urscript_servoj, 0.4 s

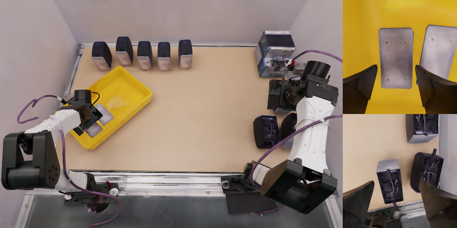R joints -29 66 67 -56 -5 -17, 235 -429 199, 51 -20 -83, -21 -97 11, 83. L joints -1 85 43 -22 -25 -41, 295 349 31, 39 41 -82, 72 -70 -1, 69. Camera -117 -5 842, 47 -2 -88, -6 -100 -1
servoj([-0.5132, 1.1588, 1.1682, -0.9762, -0.0803, -0.2952]) # right
rq_move(15) # right
servoj([-0.0256, 1.4875, 0.7432, -0.3773, -0.4310, -0.7166]) # left
rq_move(56) # left

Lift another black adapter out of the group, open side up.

servoj([-0.5225, 1.1910, 1.1234, -1.1433, -0.1046, -0.3281]) # right
rq_move(59) # left
